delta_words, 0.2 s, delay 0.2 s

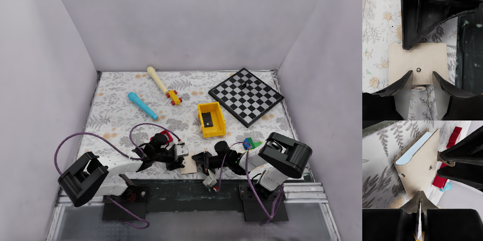R 58 927 354, -86 52 1, -52 -86 0, 0. L 3 908 331, 85 52 6, 10 -5 -99, 33. Camera 953, 0 85 53, 100 1 0

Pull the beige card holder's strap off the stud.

R right 4 down 7 tipnear 1 cw 1 tipright 2 L right 4 up 6 away 7 tipaway 2 tipright 1 open 1
